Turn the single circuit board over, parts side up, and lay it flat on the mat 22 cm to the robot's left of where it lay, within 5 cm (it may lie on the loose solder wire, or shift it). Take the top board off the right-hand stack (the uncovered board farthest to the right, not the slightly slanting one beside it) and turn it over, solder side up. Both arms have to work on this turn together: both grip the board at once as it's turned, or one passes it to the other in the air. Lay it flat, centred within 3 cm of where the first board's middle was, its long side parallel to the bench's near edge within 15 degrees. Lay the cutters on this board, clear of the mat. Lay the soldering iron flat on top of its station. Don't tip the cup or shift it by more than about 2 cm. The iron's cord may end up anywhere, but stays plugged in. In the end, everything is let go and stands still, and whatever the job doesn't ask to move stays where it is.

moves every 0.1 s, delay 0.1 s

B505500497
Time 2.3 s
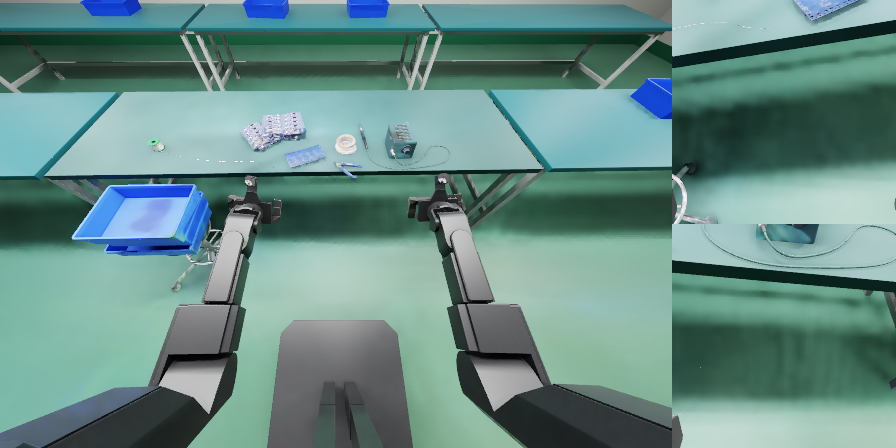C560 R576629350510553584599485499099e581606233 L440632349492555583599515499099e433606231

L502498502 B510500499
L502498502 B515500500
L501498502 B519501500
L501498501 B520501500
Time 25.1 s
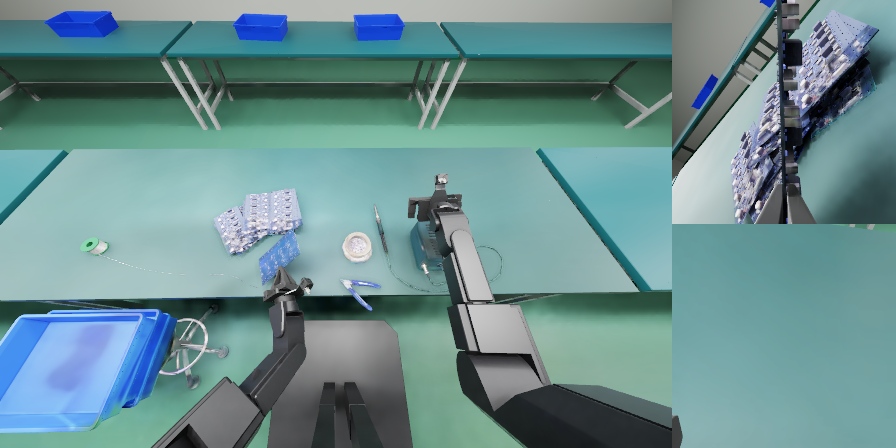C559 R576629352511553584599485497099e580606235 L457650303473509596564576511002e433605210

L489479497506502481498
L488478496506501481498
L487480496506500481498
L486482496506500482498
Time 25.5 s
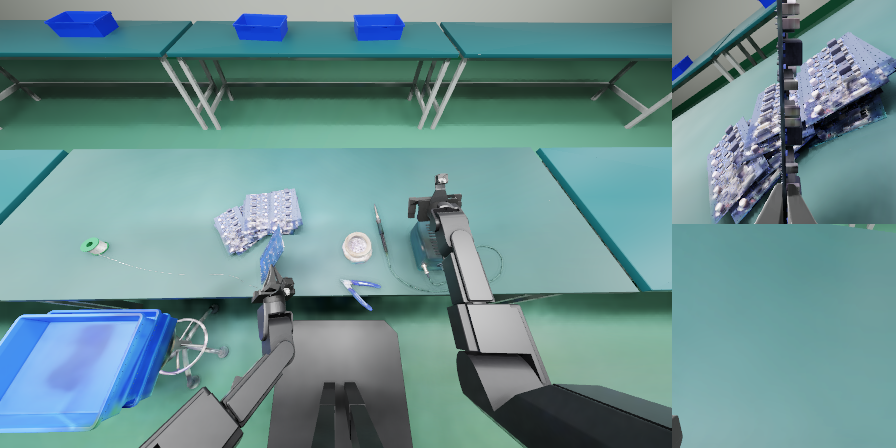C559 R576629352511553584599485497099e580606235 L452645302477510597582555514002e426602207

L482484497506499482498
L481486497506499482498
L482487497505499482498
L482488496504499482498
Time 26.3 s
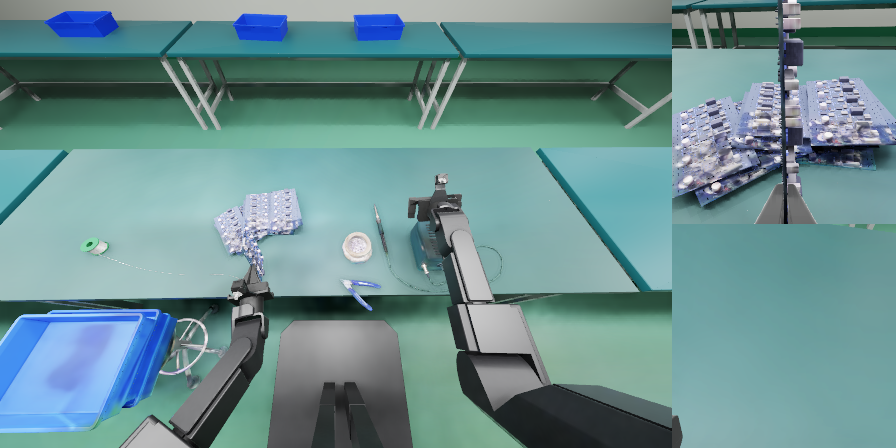C559 R576629352511553584599485497099e580606235 L440640301480511597598500520002e417596198

L481498496504499482498
L480500496503499483498
L479502496503499484498
L479505495503498483498
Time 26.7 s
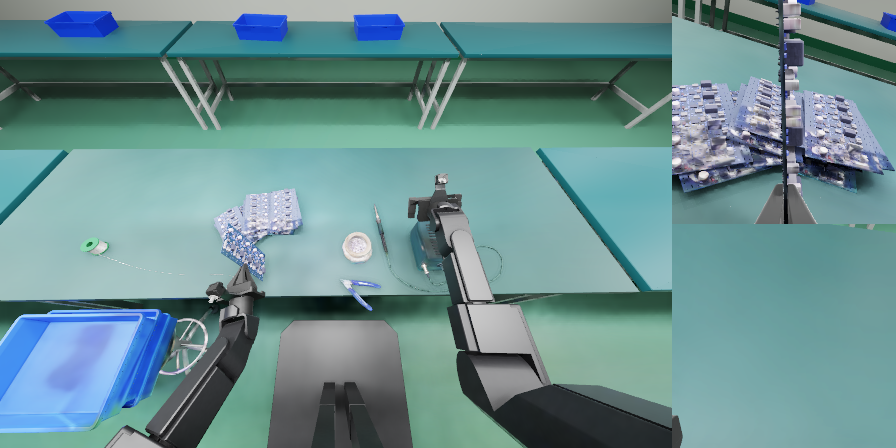C559 R576629352511553584599485497099e580606235 L434639301482510598593470520002e414593195

L478510493501498484498
L478511492500499484498
L478513493501499483498
L478515493501498484498
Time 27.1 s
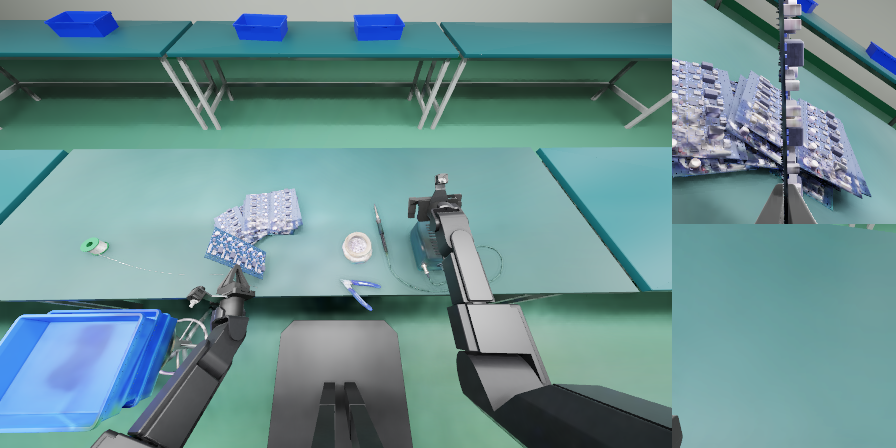C559 R576629352511553584599485497099e580606235 L428641300484510598581444519002e412591194

L478518494500498484498
L479517496500498484498
L478517497500498484498
L479516500500498483498
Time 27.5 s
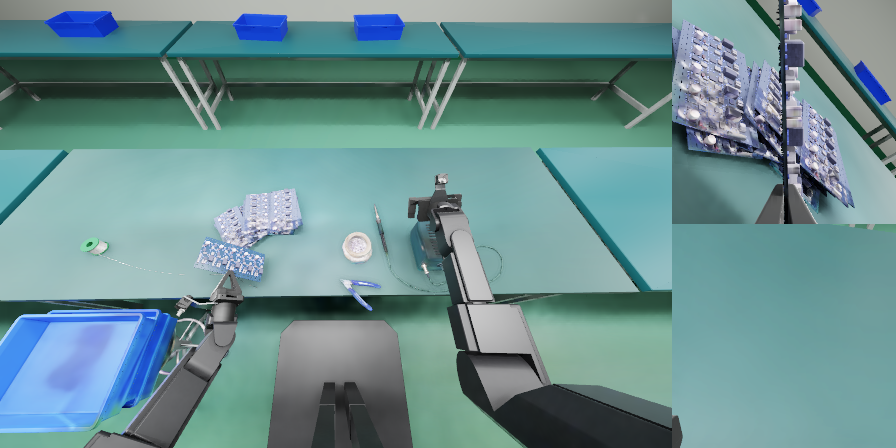C559 R576629352511553584599485497099e580606235 L421646297485512598562424519002e410590194

L482516503499498484498
L484516503499497484498
L489518502497497484498
L493519503495497483498
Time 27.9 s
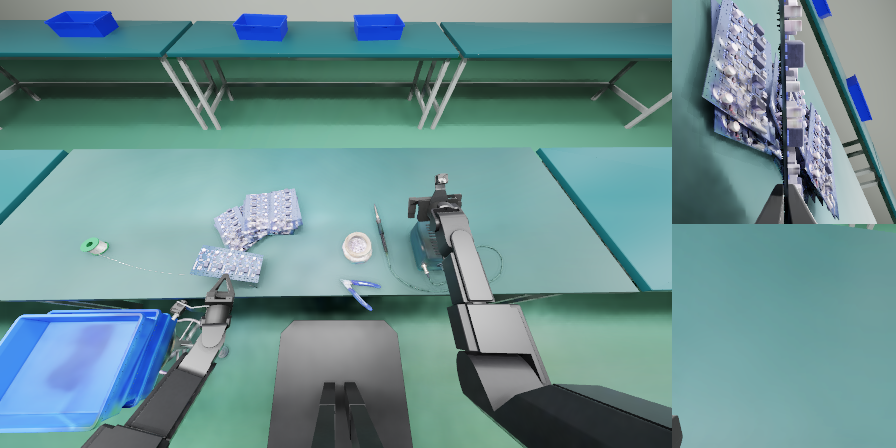C559 R576629352511553584599485497099e580606235 L416652297486517597539411522002e410591196

L496518503495497482498
L497516504496497483498
L499517504496497485498
L500516504496497488498
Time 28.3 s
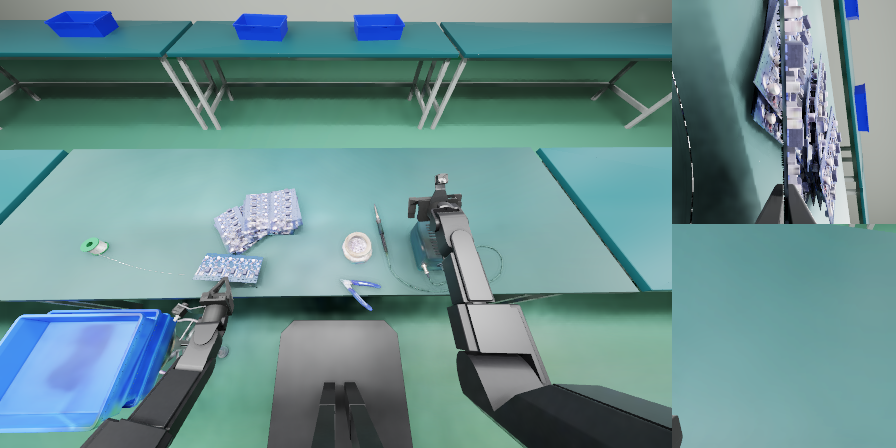C559 R576629352511553584599485497099e580606235 L413659296488528595515406529002e410592198

L500513504498498491498
L501510504499499494498
L500510504499499496498
L501509503499499497498
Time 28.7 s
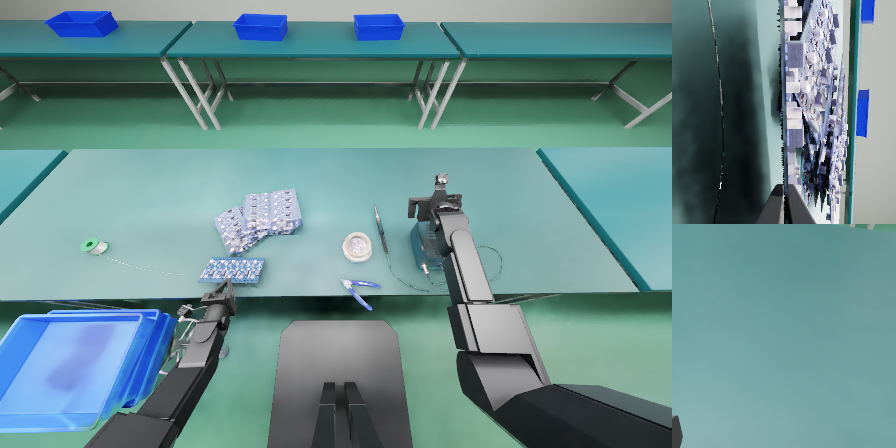C559 R576629352511553584599485497099e580606235 L413664296489532594504406533002e412594199

L500508504499498497498
L501505504500499497498
L502505505
L501506505
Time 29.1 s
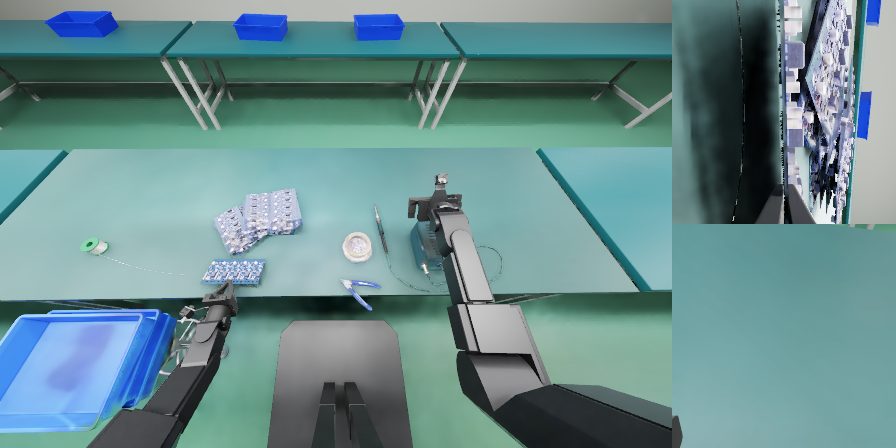C559 R576629352511553584599485497099e580606235 L412667296490533594501406533002e413595200

L502505504500499499540
L502502504500499499540
L502502503499500499533
L502501503499500499512
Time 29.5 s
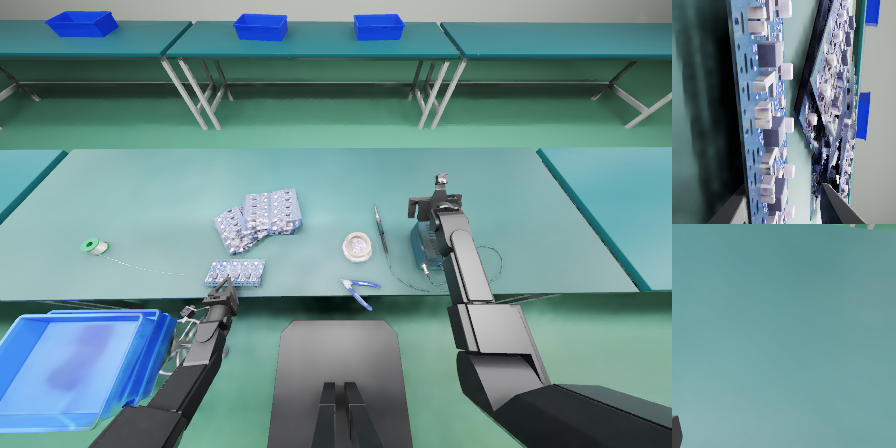C559 R576629352511553584599485497099e580606235 L412668296489533594501406533036e414595201

L502500504e505503500
L501500504
L502499503
L503500503
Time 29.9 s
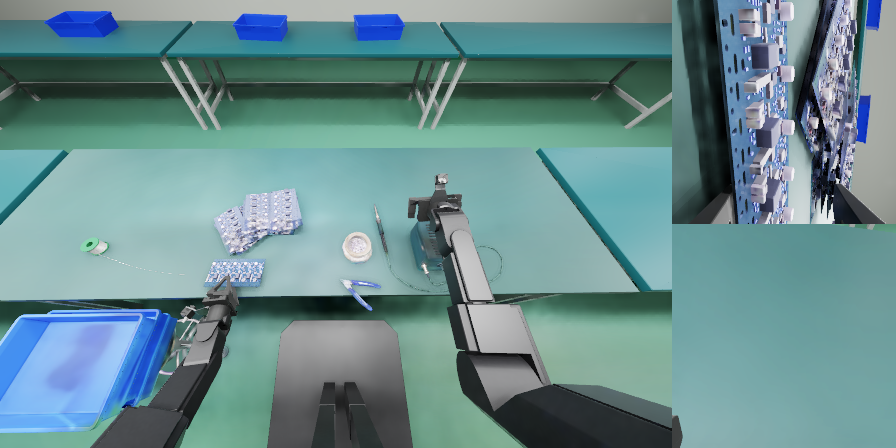C559 R576629352511553584599485497099e580606235 L412668297489533594499406533043e414596201

L503499502
L502499502
L502499501
L502499501
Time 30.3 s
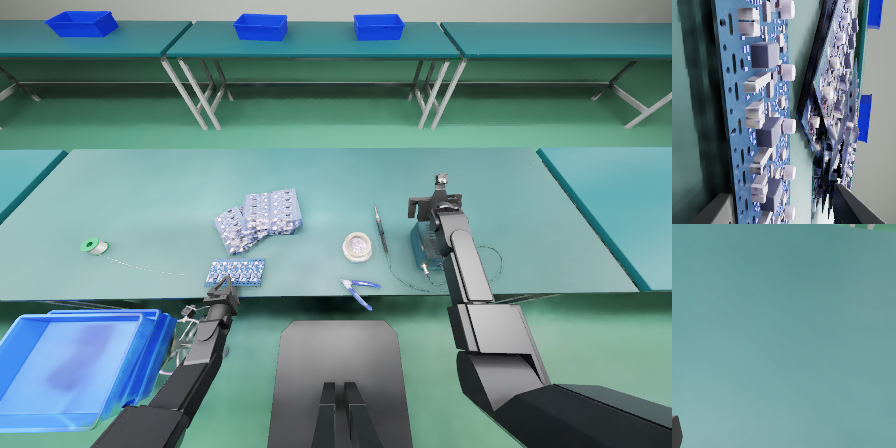C559 R576629352511553584599485497099e580606235 L412668297489534594500406534043e414596201

hold
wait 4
L500500496
L500500492
L502500482
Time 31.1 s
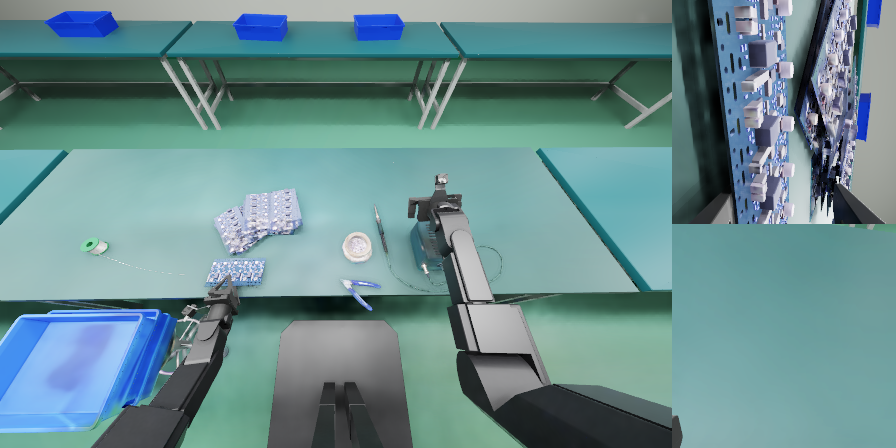C559 R576629352511553584599485497099e580606235 L413668297489533594500406533043e415596201

L502499473
L502489470498499500500
L501478472
L508464492500499500500
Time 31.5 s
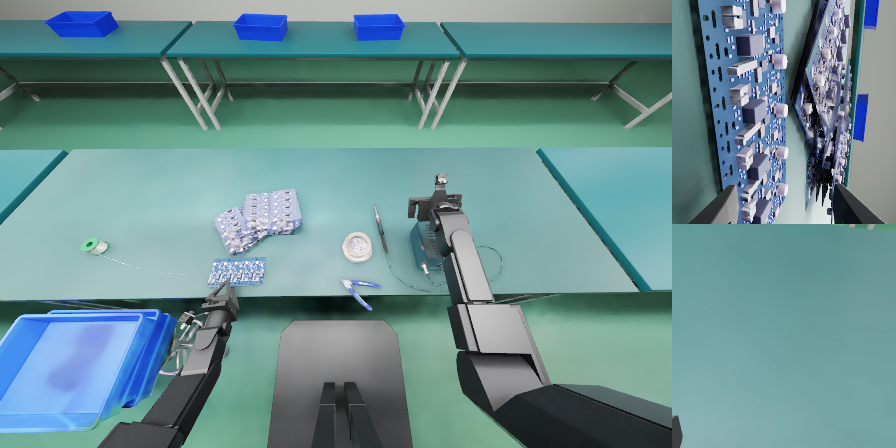C559 R576629352511553584599485497099e580606235 L414664291489533594499406533043e415594195

L513461507501498500500e502491479
L520471519e510502494
L524485520503498499500
L531501518500498498500
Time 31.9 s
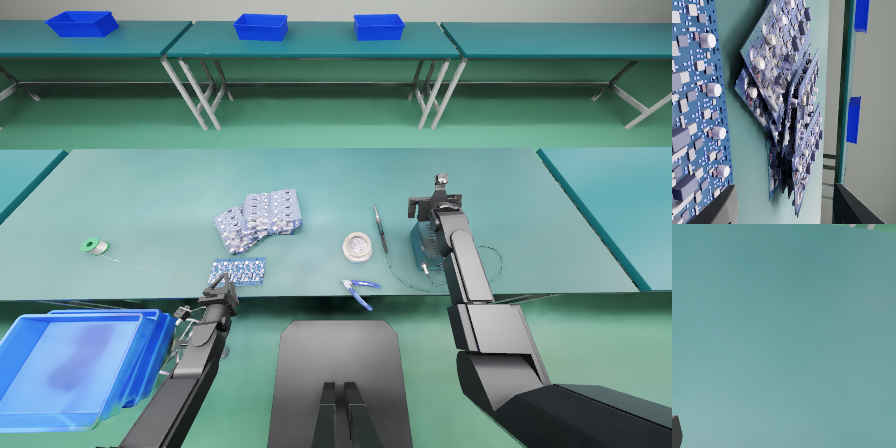C559 R576629352511553584599485497099e580606235 L419652295486532594499405532043e416591190

L533503523500499498500
L531500526501499498500
L531501525
L523503515499499499500
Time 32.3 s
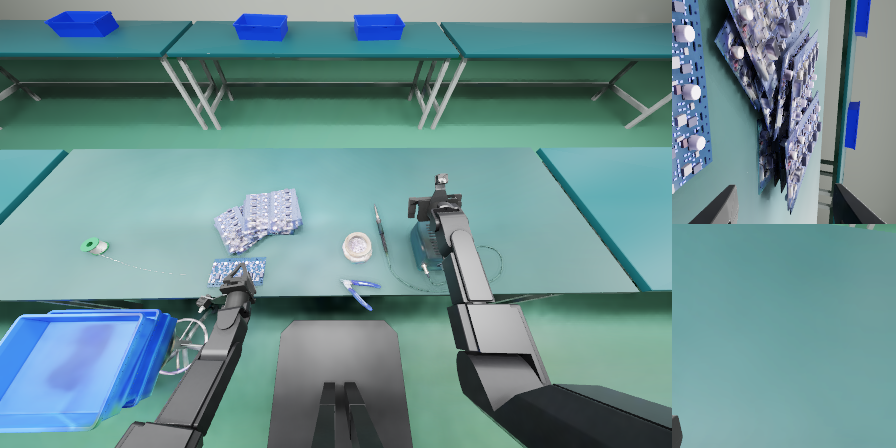C559 R576629352511553584599485497099e580606235 L430653304484532593497405532043e423597195

L522503514
L525505516499499500500
L533503524
L525505516
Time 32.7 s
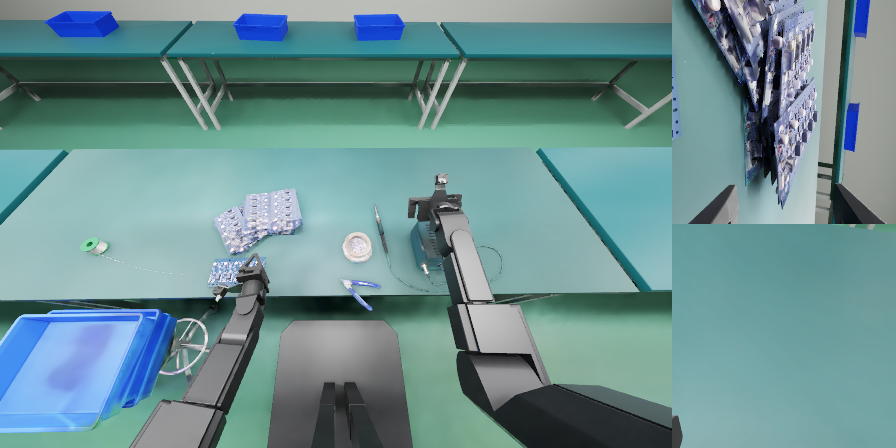C559 R576629352511553584599485497099e580606235 L439652312482531593496405531043e428601200

L521508512498499499500e518508513
L522512513497498500500e521509515
L530509521498497498500
L521506516
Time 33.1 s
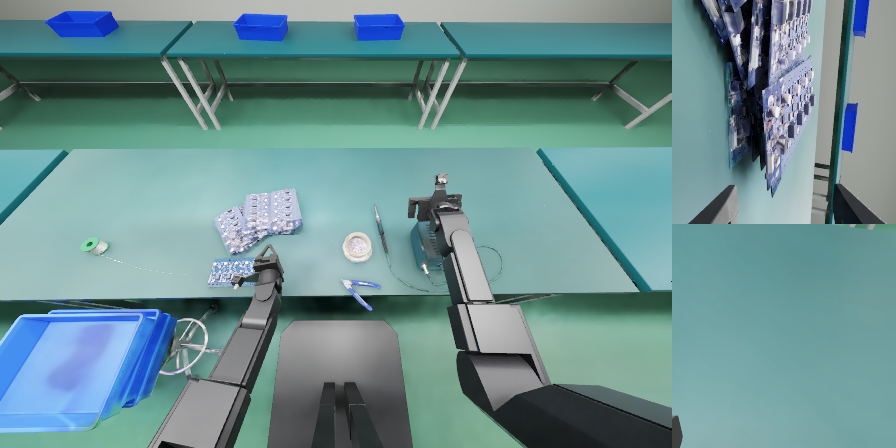C559 R576629352511553584599485497099e580606235 L449653319480532593495405531043e436605207

L518507511
L517511508
L520510511498500499500
L520507511
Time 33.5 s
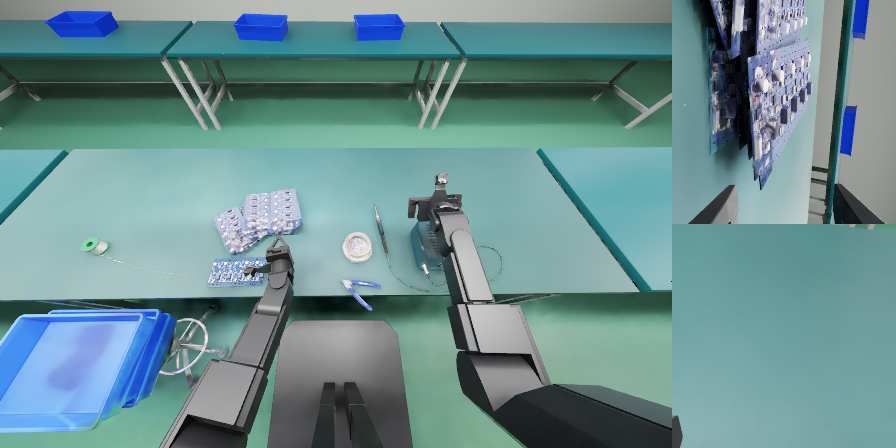C559 R576629352511553584599485497099e580606235 L454653325479532593494405531043e441607213

L515509506
L510509502498500501500
L509509501
L509508502
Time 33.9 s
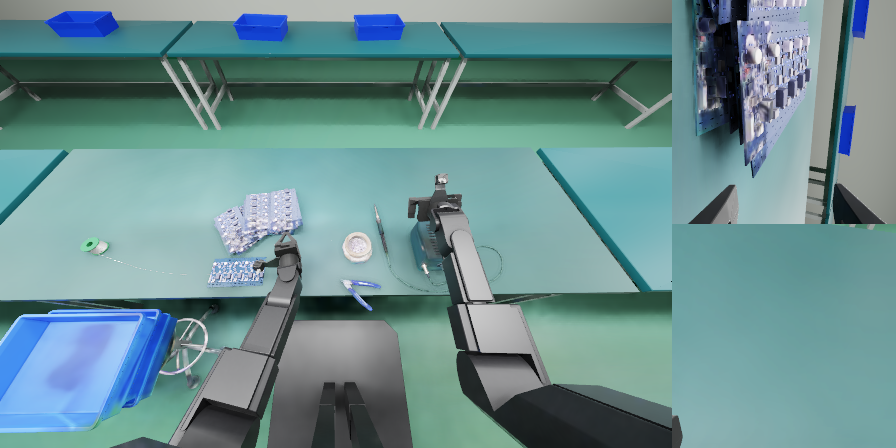C559 R576629352511553584599485497099e580606235 L460653329479532592493405531043e445609217

L509507502498500500500
L508507502
L509507502e497500509
L508508501e495500509
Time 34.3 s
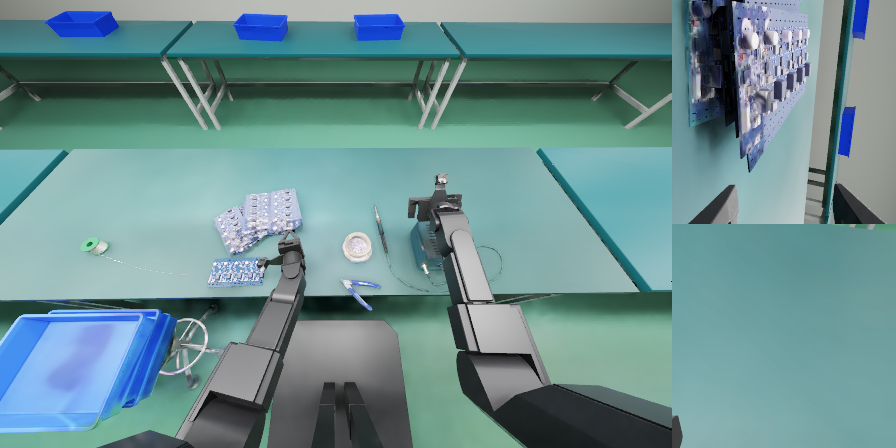C559 R576629352511553584599485497099e580606235 L463653331478532592492405531043e446609220

L505507499
L499508497
L498508495
L498509495
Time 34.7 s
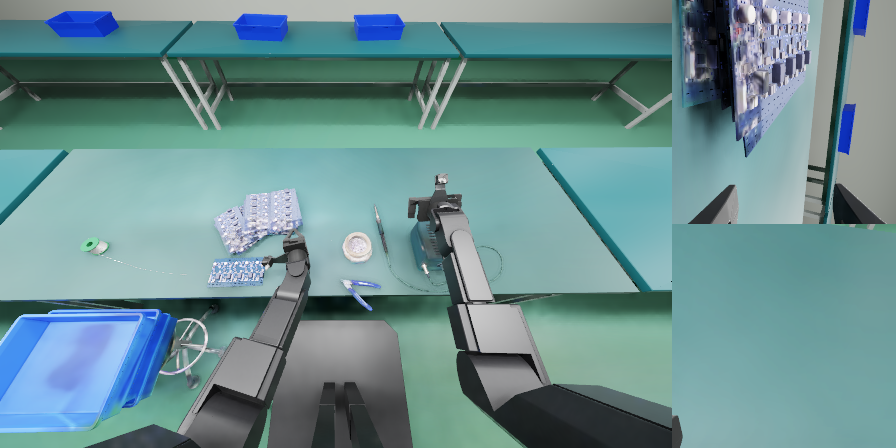C559 R576629352511553584599485497099e580606235 L466653333479532592492405531043e447609222

L498508496
L498508496
L498506496
L497504497
L499503498
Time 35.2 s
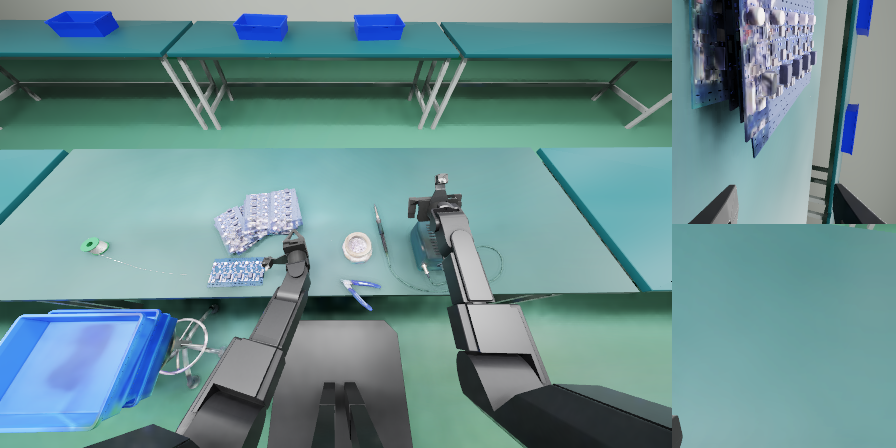C559 R576629352511553584599485497099e580606235 L465654332479533592492406532043e446609222

L500503498
L500501498
L500501499
hold
L499504503
L499508505501499501500
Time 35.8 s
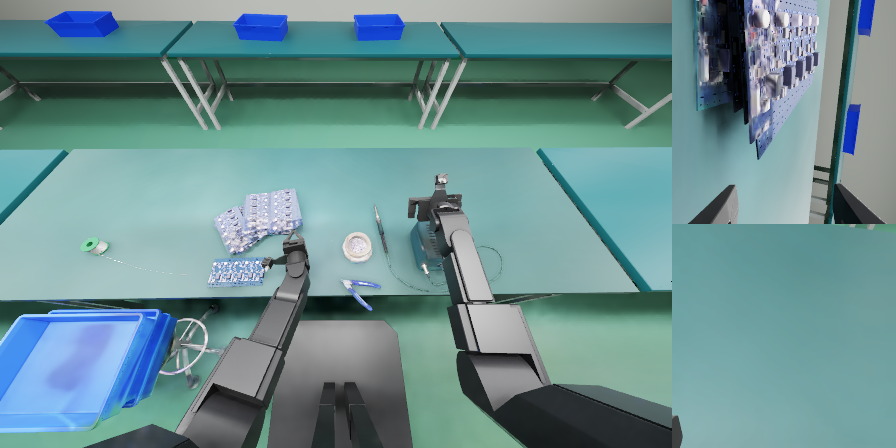C559 R576629352511553584599485497099e580606235 L465655332479533592492406532043e446609223

L499516513502499502500
L500517520503500503500
L501515517501501503500
L501513513
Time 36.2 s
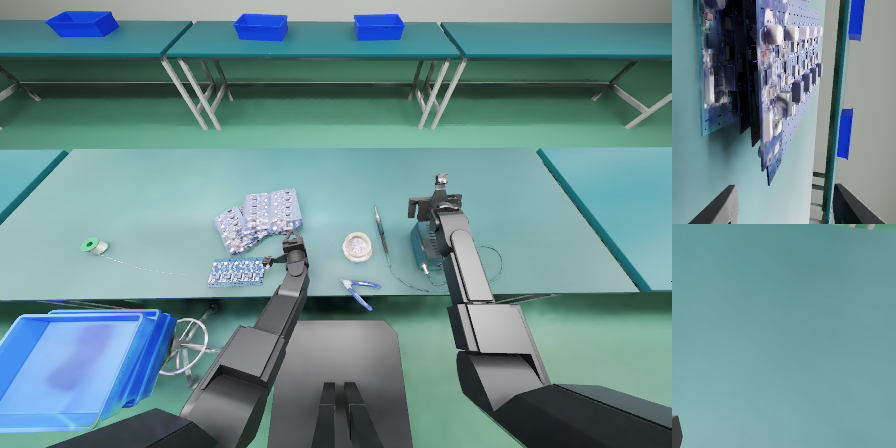C559 R576629352511553584599485497099e580606235 L463660336477529593495404529043e446609229

L502510512
L502506515501500501500
L504501512e500498518
L506501510e499498514
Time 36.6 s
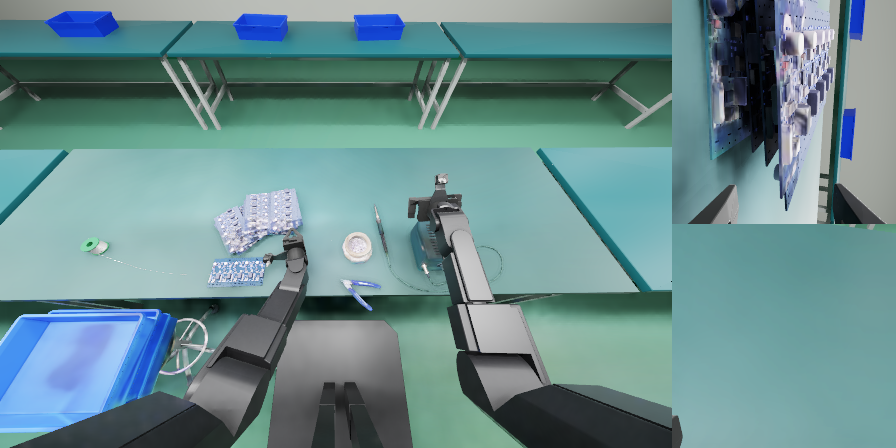C559 R576629352511553584599485497099e580606235 L462663340476528593496404528043e446609235

L505500509
L501498512
L500497513
L500498509
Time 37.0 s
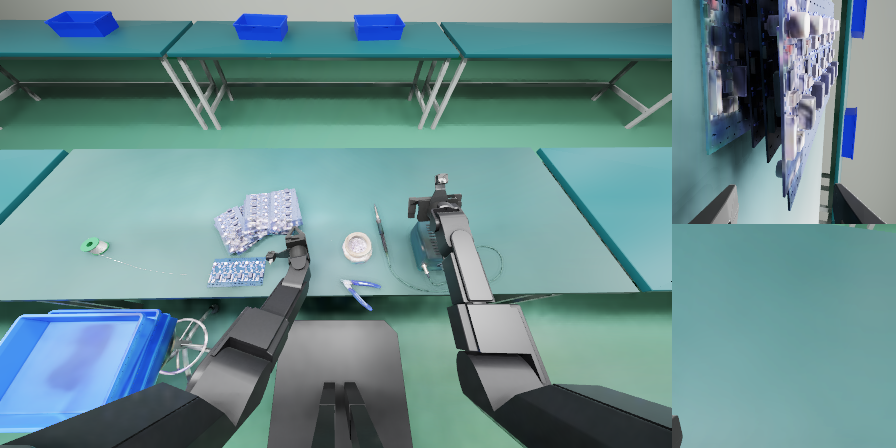C559 R576629352511553584599485497099e580606235 L463664342477529593496404529043e446609239

L501498508
L500498509
L501498509501500499460
L501496507501500499460
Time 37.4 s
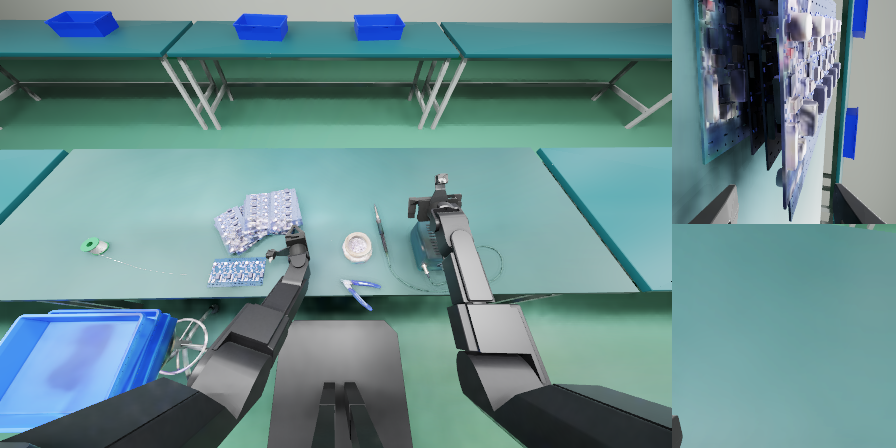C559 R576629352511553584599485497099e580606235 L463665344477529593496404529036e446608241

L502498504500500500471
L502497503501500500492
L502496504
L502498503
